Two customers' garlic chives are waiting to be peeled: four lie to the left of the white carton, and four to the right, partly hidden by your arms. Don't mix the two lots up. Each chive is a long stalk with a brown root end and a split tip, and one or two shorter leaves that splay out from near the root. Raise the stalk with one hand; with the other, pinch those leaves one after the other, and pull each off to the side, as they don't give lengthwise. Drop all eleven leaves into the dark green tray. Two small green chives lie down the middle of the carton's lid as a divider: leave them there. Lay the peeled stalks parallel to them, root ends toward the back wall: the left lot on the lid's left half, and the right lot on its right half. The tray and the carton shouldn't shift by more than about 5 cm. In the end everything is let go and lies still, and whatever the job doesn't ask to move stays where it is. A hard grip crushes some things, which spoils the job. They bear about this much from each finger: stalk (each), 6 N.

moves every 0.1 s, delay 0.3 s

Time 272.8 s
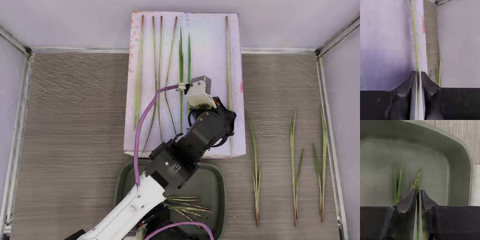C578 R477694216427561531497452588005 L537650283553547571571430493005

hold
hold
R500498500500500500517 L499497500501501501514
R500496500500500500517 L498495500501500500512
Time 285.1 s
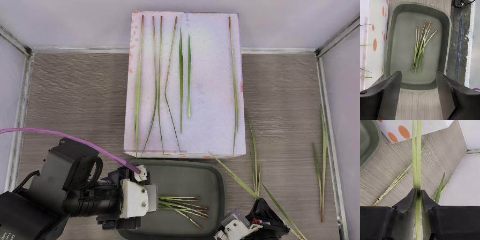C578 R546655225483555582540428557006 L483631229573568494508483402052

R431453512541478498500
R430450510542478503500
R428447508543476506500
R424445505543473508500
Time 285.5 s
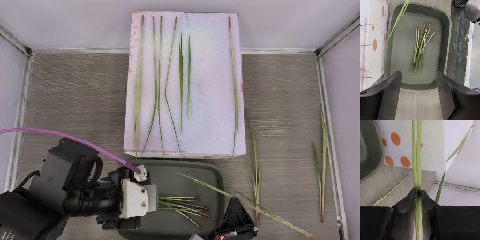C578 R529657226467540586507411544006 L483631229573568494508483402052

R419446501544469508500
R419445498543468508500
R421443495543467509500
R431441493539470512500 L500503498498500501500
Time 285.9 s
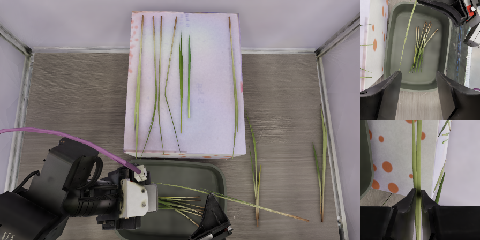C578 R517657228454528585493404528006 L483631229573568494508483402052

R443439493536475514500 L501506496496500502500
R463438494529483517500 L500513497495500503500
R482436496523491520500 L500520499494500503500
R497437498517497521500 L499525499494499503500
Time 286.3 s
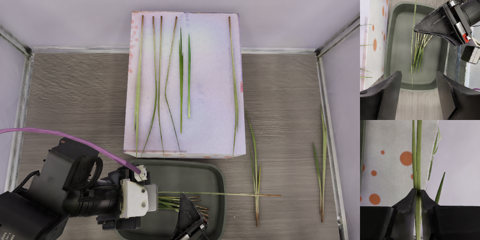C578 R496659227431516571480402503006 L483631229573568494508483402052

R502444501513500520500 L500527497494500503500
R504451502511501519500 L501520496497500502500
R505452502510502518500 L501513495
R505455502509502518500 L500508493
